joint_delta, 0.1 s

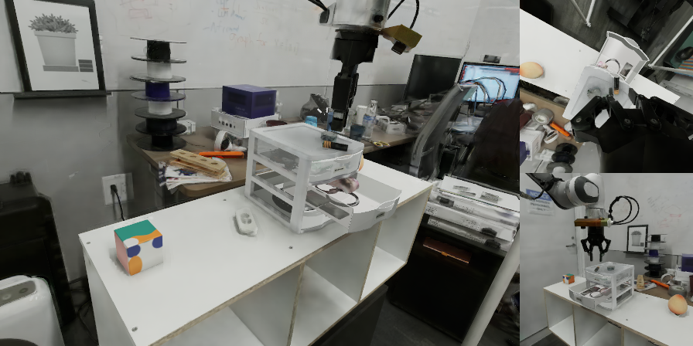R joints -6 18 8 -99 -2 116 -28, 638 10 228, -2 2 -100, -49 87 2, 42. Camera 278 504 365, 70 -59 -40, -61 -79 9

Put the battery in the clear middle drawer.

R502503501502486507499499
